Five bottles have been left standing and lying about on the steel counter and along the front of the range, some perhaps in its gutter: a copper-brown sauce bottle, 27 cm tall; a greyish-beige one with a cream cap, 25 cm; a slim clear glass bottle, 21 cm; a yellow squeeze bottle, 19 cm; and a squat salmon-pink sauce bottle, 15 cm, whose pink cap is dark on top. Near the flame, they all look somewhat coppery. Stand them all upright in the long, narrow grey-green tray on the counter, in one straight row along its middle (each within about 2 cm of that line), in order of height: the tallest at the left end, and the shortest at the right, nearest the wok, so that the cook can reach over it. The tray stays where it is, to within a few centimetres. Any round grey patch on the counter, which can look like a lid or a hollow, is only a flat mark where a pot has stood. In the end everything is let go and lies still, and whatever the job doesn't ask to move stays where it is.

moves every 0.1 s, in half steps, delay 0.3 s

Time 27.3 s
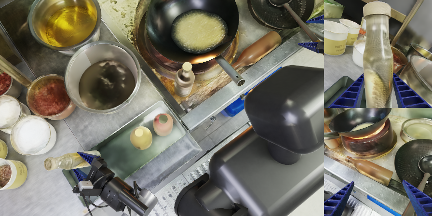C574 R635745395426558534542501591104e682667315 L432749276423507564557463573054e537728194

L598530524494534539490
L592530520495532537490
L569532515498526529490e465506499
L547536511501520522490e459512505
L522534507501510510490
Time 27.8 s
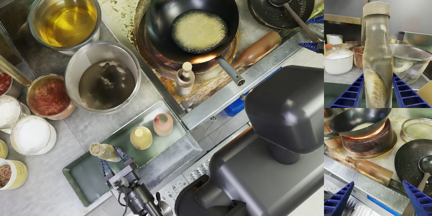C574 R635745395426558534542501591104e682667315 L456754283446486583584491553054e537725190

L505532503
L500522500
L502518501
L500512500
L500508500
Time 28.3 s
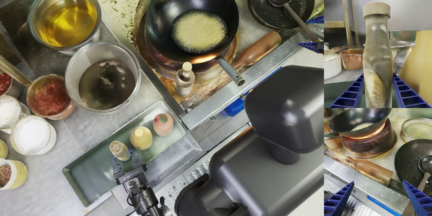C574 R635745395426558534542501591104e682667315 L462762284455482587589499546054e532727192

hold
Le492498497
Le492498497
hold
hold
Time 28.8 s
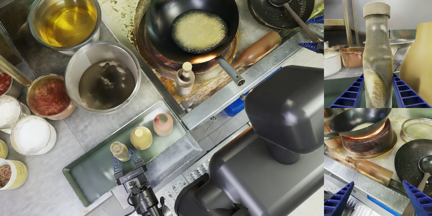C574 R635745395426558534542501591104e682667315 L462764284455482587589499546054e531728193

hold
hold
hold
hold
hold
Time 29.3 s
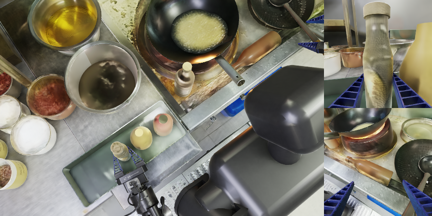C574 R635745395426558534542501591104e682667315 L462763284455482587589499546054e530728193

L502504501
L500508500
L500506500500500500514
L500504500498500499514
L500504500498500499511
L500504500
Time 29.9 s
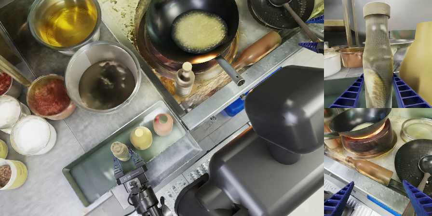C574 R635745395426558534542501591104e682667315 L462764284455481587589499545056e530728193

L501506498
L501506498
L501506498
L501504498
hold
hold
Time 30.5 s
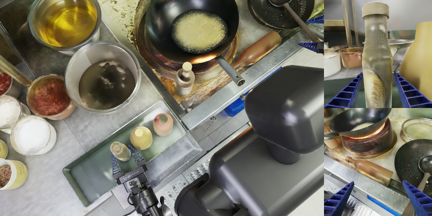C574 R635745395426558534542501591104e682667315 L462764284455481587589499545066e530728193

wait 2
L512498477
L524496451
L539482442
L545470443496502502500
L563440476495506504537
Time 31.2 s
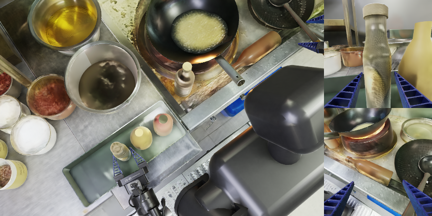C574 R635745395426558534542501591104e682667315 L465764280455482588589499545066e533725190

L575416505496510507537
L577402539497512508524e529432457
L572404558496514507506e515440465
L571408578497516505500
L565416584496516507500
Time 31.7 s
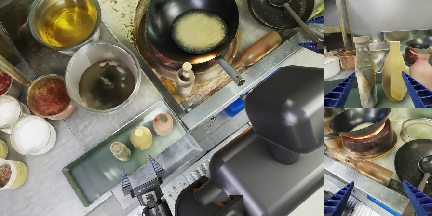C574 R635745395426558534542501591104e682667315 L482747278462485591592505539103e541712180

L567440597492518505500
L569466605489518502500
L561494614488518500500
L554516617488520497500
L551530617483520497500
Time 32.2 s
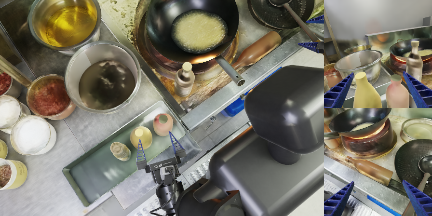C574 R635745395426558534542501591104e682667315 L498735299475492597596510525103e539709179

L548534618480520494500
L551530615474520493500
L554528610468520494500
L556528580465518492500e442558603
L553534550463516491500e466544595
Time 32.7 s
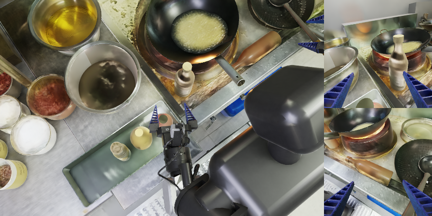C574 R635745395426558534542501591103e682667315 L510745328491514599599508508103e522726192

L540534518468512491500
L529532499472508492500
L517518496486504496500
L508498503
L502494504
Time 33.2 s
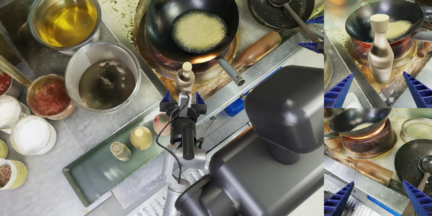C574 R635745395426558534542501591103e682667315 L522757338505546589600500494103e510737211

L501496503
L501496503
L501496503
L501496503
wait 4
L500510519
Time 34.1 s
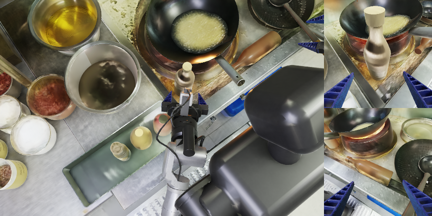C574 R635745395426558534542501591103e682667315 L523757338506546589600500493103e509738215

L500522538
L504534554
L505538563
L505536560
L504534554
L502526542
L502520530
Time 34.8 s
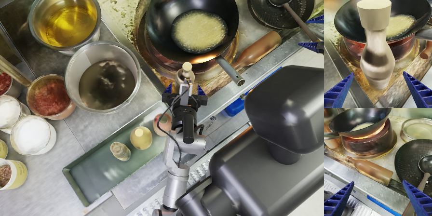C574 R635745395426558534542501591103e682667315 L523763352506545589600499494103e510741224

L502512515498500499460
L502506504498500499460
L501502498500500500467
L501502498500500500480
L501504498500500500480
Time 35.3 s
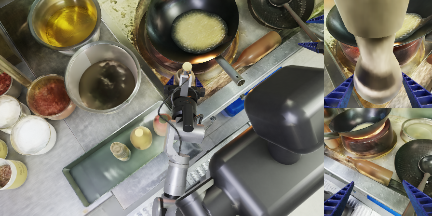C574 R635745395426558534542501591103e682667315 L524767359506546589600499493077e511742232

L501504498500500500480
hold
hold
hold
hold
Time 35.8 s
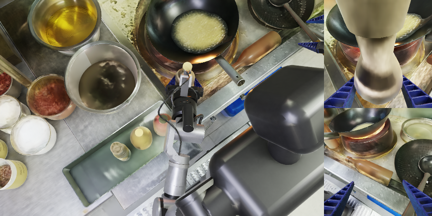C574 R635745395426558534542501591103e682667315 L524767359506545589600499494077e510742231

L500480496
L499458490
L487424475512506500490
L475392465523510501490
L455390443526516500490
L449394430529522499490
L433398430527522503490
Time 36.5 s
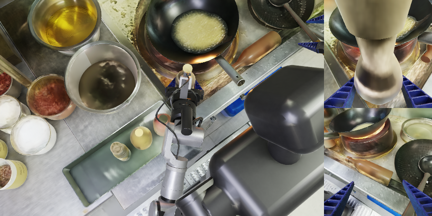C574 R635745395426558534542501591103e682667315 L521756350512542590599498488077e499733222

L434398432523522501490
L425398443521518501490
L418404450516514501490
L412412452511510502490
L411422446504510505490
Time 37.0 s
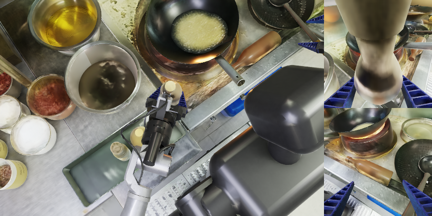C574 R635745395426558534542501591103e682667315 L506736333528527592596499471077e476704206

L408438444498510506490e511338509
L402448445494508506490
L394464447490504508490
L392474451488502511490
L388492448488500511490
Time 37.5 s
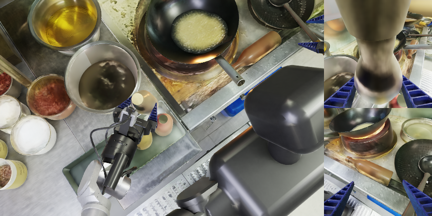C574 R635745395426558534542501591103e682667315 L479720317535529589593499464077e467657206

L390502445489500510490
L397518438492498509490
L407526434496498507490
L428548424495500504490
L441560418493500503490
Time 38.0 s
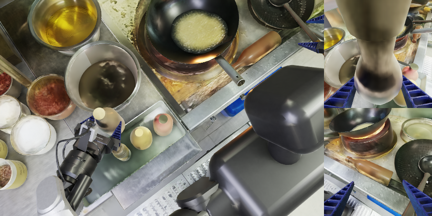C574 R635745395426558534542501591103e682667315 L452723300532542585593503464077e468653205

L472574421496502500490
L493582425497504498490
L522586443499508494490
L531582458499508497490e502566482
L533564481502506497490e503556483
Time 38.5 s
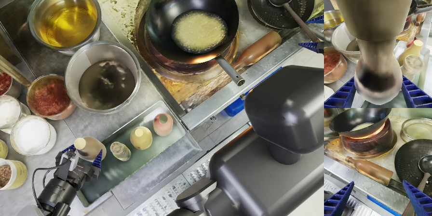C574 R635745395426558534542501591103e682667315 L443741281533547582593501462077e466662204

L520544494
L508526505
L504520505
L499512509
L500506512
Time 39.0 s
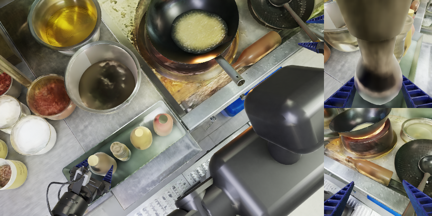C574 R635745395426558534542501591103e682667315 L450758273537547580591499459077e466675202

L500508507
L501510503
L501510503
L502510501
L500510500
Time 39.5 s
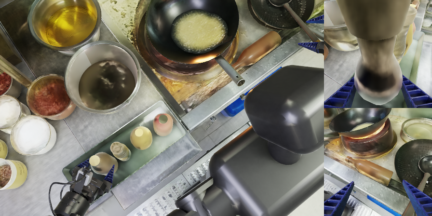C574 R635745395426558534542501591103e682667315 L450760275537545581591499459077e466679202

L500510500
L500510500
L501510498
L501510498
L501510498
L501506498497500501515
L501500498497500501515
L502498501500502500512
L501496506
L501496506
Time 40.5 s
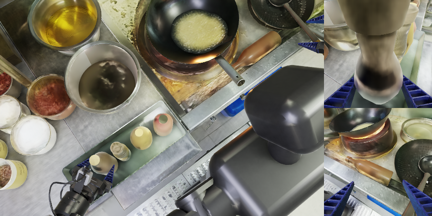C574 R635745395426558534542501591103e682667315 L449761274537547580591499459090e466679202

L502496504
L501496506
L502496504
L501498503
hold
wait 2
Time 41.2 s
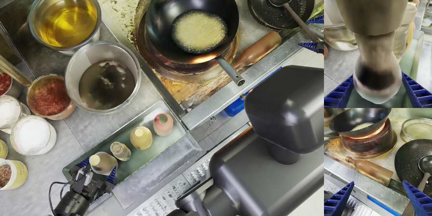C574 R635745395426558534542501591103e682666317 L450760274538546580591499458091e466678202

R493502500498492492500 L491488480
R483504501496482483500 L481476459
R472508503495472473500 L467468436
R467512503493464467500 L462462426
R461516506492460464500 L464466430
R462520507492458464500 L471474441
R461526509491456466500 L484488466
